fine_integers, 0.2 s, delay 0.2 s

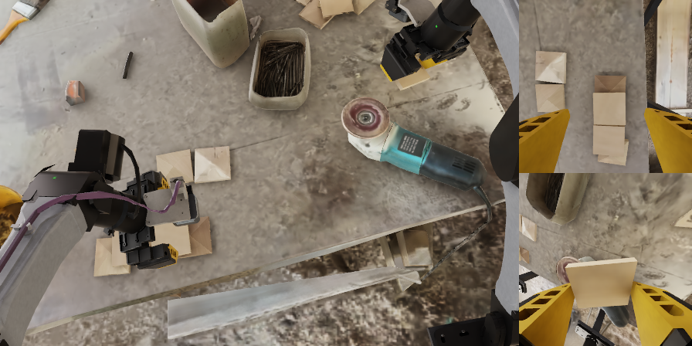R 447 -268 141, 5 35 -93, 34 -89 -32, 68. L 272 183 93, 5 -37 -93, -100 1 -6, 92. Camera -7 -7 849, 41 3 -91, -17 -98 -11
44654,-26753,14146,-27492,-4628,-1549,6801,27240,18311,9274,20195,-20546,4500,9219

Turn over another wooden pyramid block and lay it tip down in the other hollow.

39213,-22526,18539,-24729,-4316,-2301,2692,27106,15366,11530,17742,-19887,7743,9254
